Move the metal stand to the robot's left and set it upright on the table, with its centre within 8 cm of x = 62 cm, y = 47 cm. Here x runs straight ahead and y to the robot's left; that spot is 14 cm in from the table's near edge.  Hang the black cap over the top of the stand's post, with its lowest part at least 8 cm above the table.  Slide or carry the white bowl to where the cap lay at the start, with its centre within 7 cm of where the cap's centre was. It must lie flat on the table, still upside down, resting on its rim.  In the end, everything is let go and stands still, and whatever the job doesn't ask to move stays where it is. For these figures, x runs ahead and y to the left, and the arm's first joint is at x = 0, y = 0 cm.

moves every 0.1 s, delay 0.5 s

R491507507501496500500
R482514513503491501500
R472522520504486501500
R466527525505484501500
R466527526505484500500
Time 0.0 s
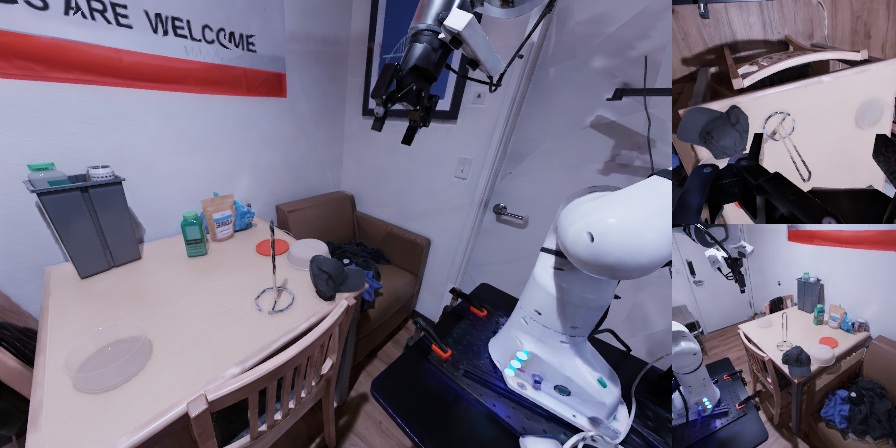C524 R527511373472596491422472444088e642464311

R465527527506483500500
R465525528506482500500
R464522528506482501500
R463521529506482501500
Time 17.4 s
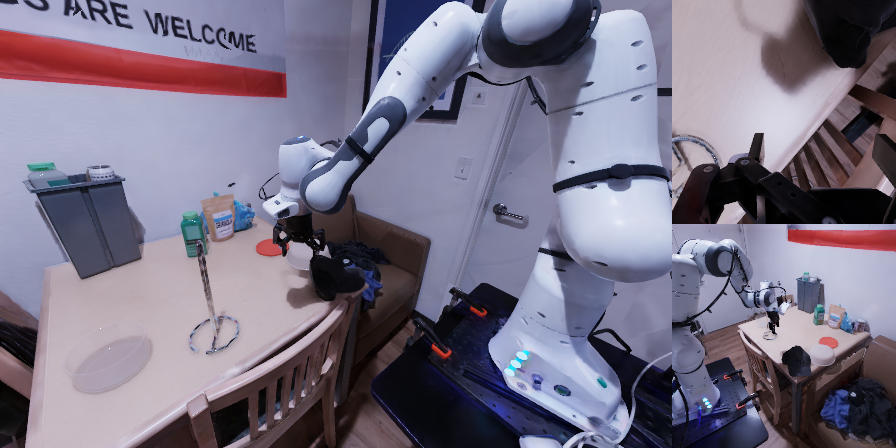C524 R480603408500599514599502487088e569469366

R517515507502490502500
R514515507501491502500
R512514506501492502500
R509513505501492503500
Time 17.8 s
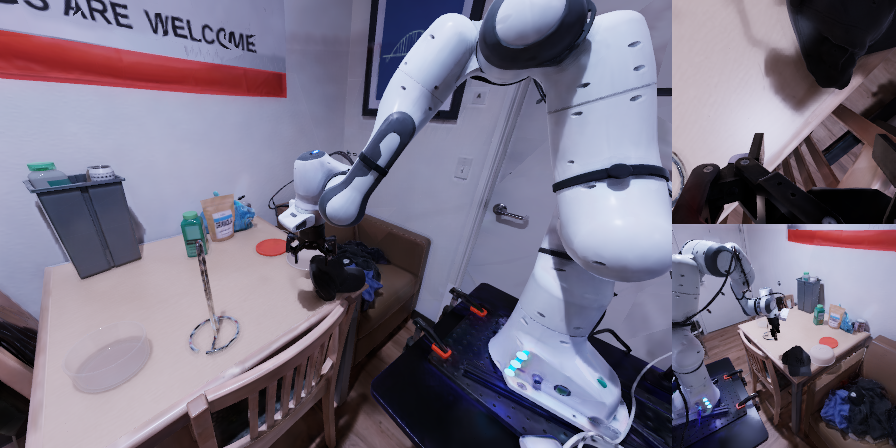C524 R490611412500598519600500499088e570469367

R507511504500493503500
R506510502500494503500
R505509502500494503500
R504508502500494503500
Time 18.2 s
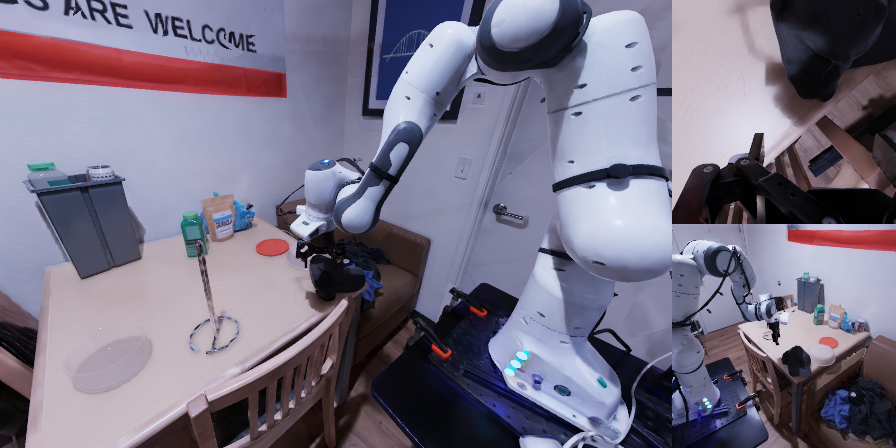C524 R496615414501598521600498506088e570469368

R504508502500494503500
R502507501500495503500
R500505500500496503500
R498503499499497503500
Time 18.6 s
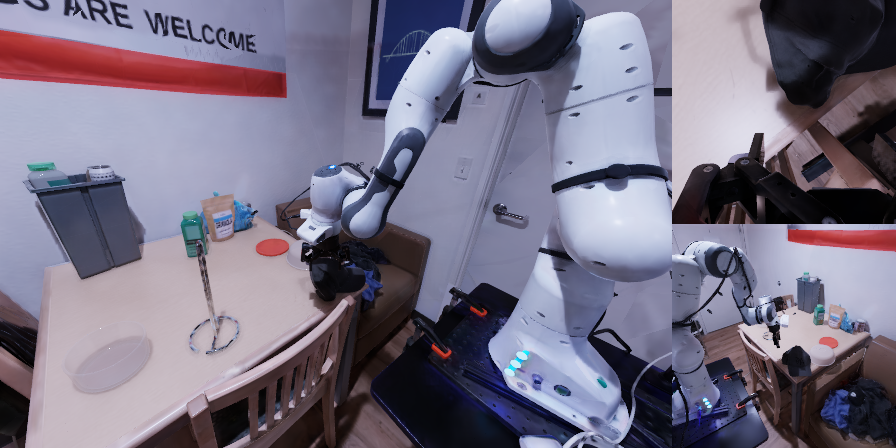C524 R499617415500598522599498510088e570470369

R497502499499497503500
R497502498499497503500
R497502498499497503500
R498502499499498502500
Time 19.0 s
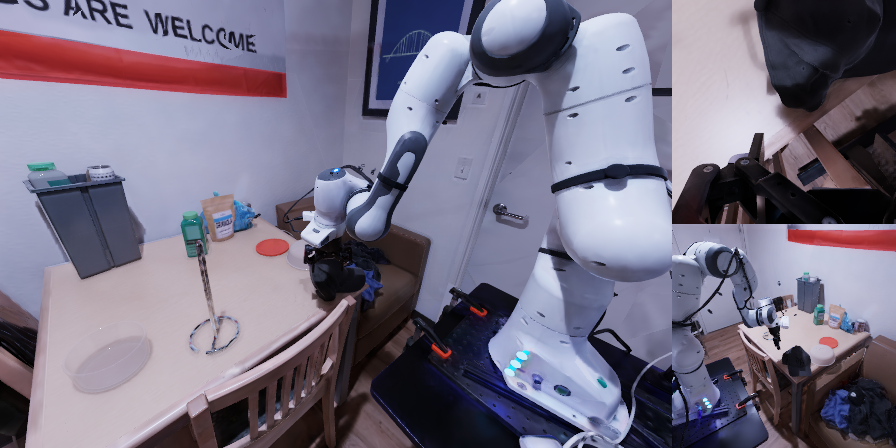C524 R500619416500597523599497512088e570470369

R499502499
hold
hold
hold
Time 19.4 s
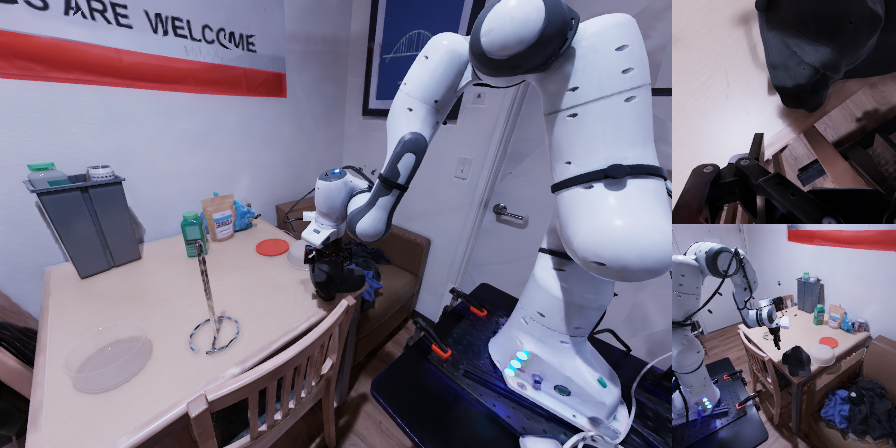C524 R500619416499597523599498513088e570470370

hold
hold
hold
hold
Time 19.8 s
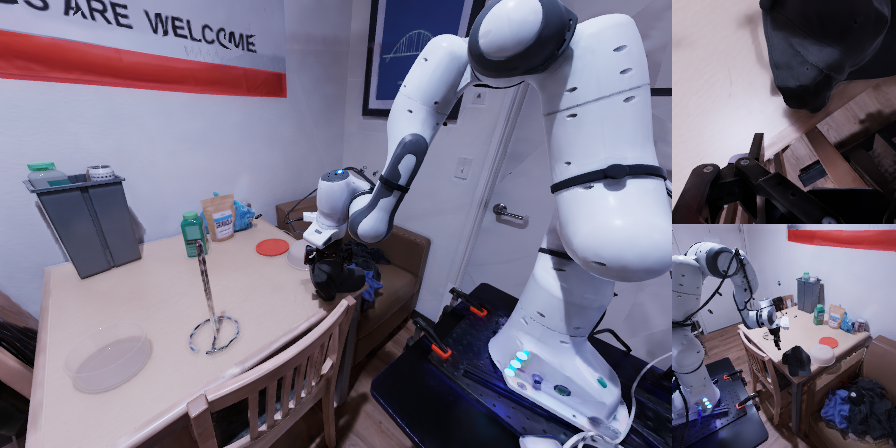C524 R500620416497597522599500515088e569470370

hold
R501511504
R501522507
R501535510500499500500
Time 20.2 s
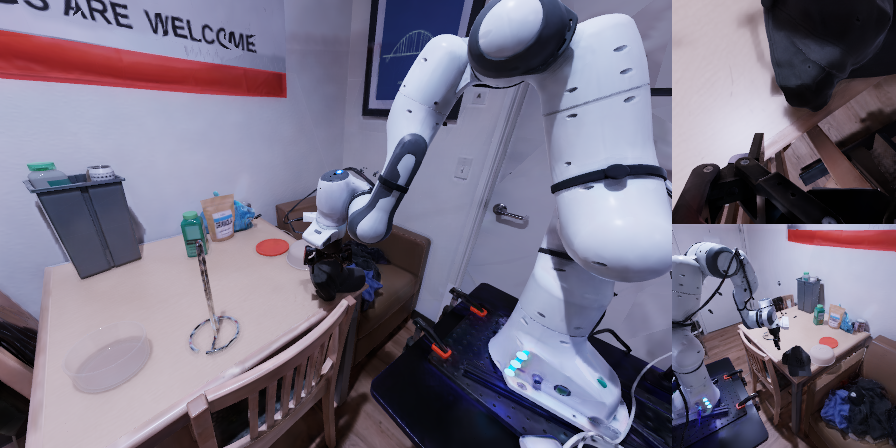C524 R500620416497598522599500515088e569470370

R499545513
R496541514
R493543515
R491542514
R490535512
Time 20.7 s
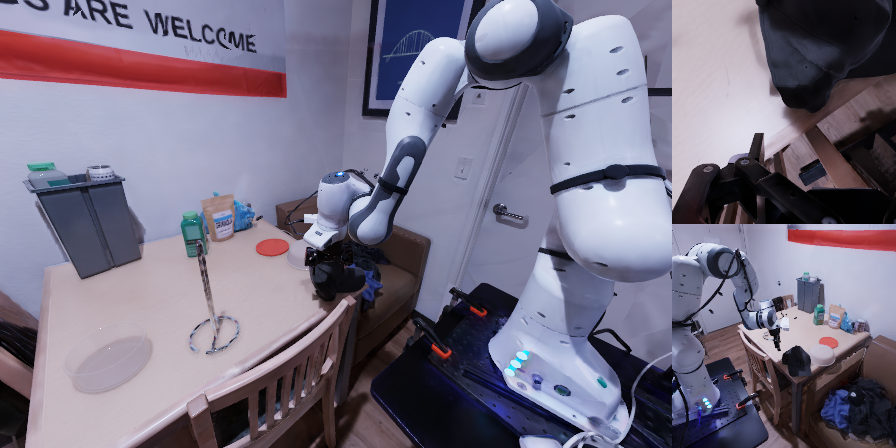C524 R501622416497598521599500514088e568472371

R490533511
R490529510
R491525509
R492521508
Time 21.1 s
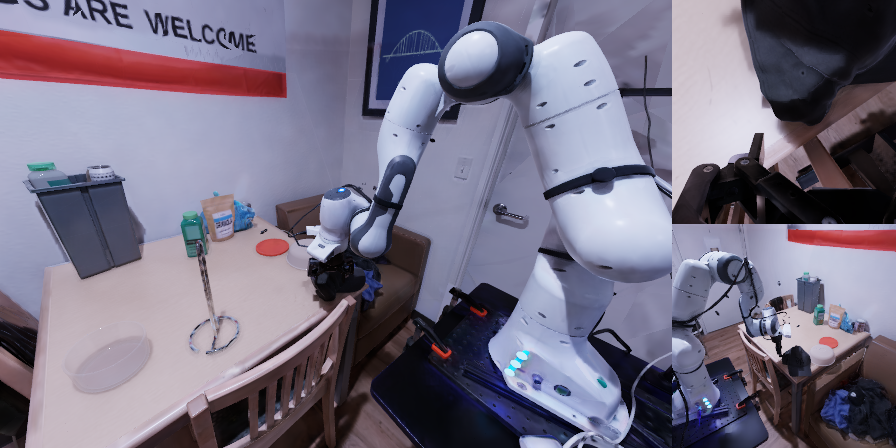C524 R502634419497598520599499516088e562479375

R493516506
R493513506
R493512505
R493512505
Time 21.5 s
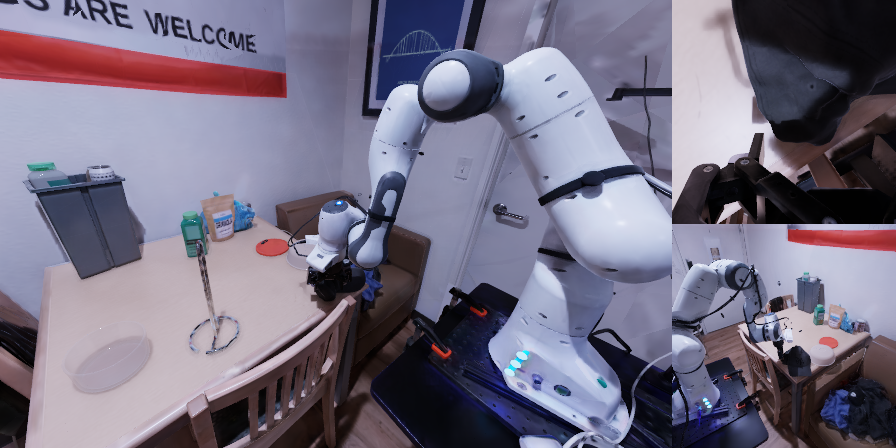C524 R502643421498598520599499516088e556486377

R494512505
R494513504
R495511504
R495508503502500501460
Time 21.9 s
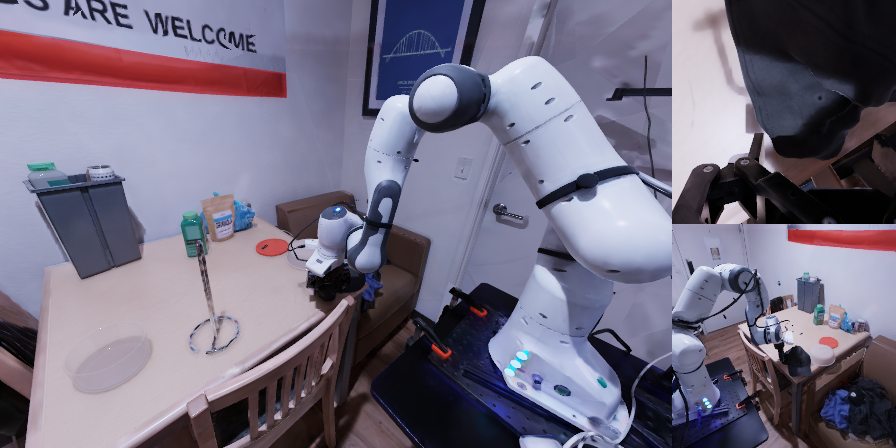C524 R501648422498598521599499516088e554490379

R495505503502500501460
R495503502501501501460
R495502501501501501460
R495502501501501501460
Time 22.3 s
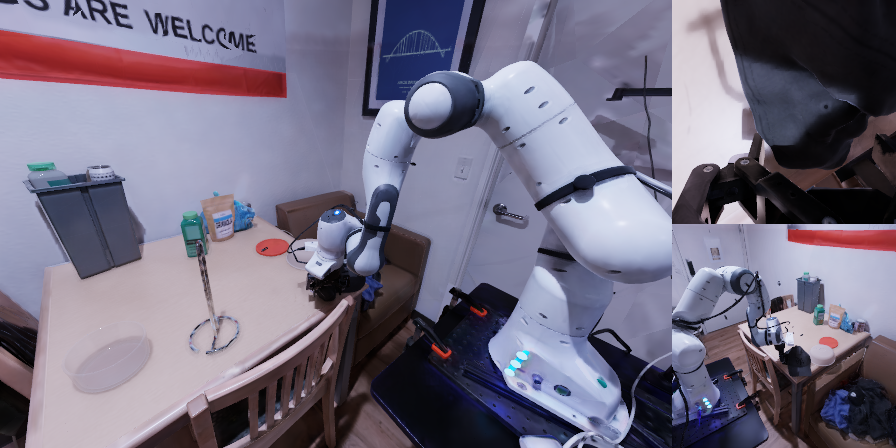C524 R501650423497598521599499516088e553493379

R495503501501501501460
R495503501501501501460
R495503501501501501460
R496503501501501501460
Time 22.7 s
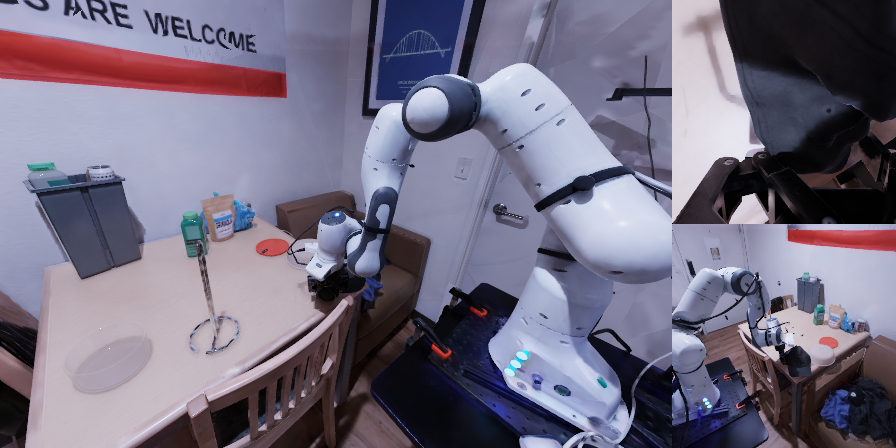C524 R501651424497598521599499517068e552494379

R496503501
R496503501
R496503501
R496503501
